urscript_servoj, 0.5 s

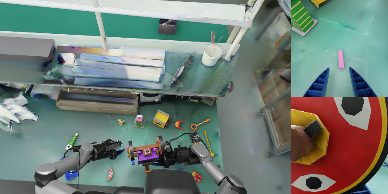R joints -29 -36 48 -70 34 -72 1, 244 34 214, -20 98 7, 81 20 -54, 21. L joints -31 69 -71 -88 157 17 -154, 345 198 52, 34 -65 -67, -90 -44 -3, 39. Camera 57 56 1356, 45 1 -89, 6 -100 2
servoj([-0.5050, -0.6213, 0.8439, -1.2218, 0.5946, -1.2604, 0.0261]) # right
rq_move(202) # right
servoj([-0.5338, 1.1986, -1.2476, -1.5319, 2.7409, 0.3042, -2.6929]) # left
rq_move(159) # left

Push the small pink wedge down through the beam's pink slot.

rq_move(240) # right
servoj([-0.5902, 1.2041, -1.3510, -1.5500, 2.8126, 0.2416, -2.6940]) # left
rq_move(158) # left
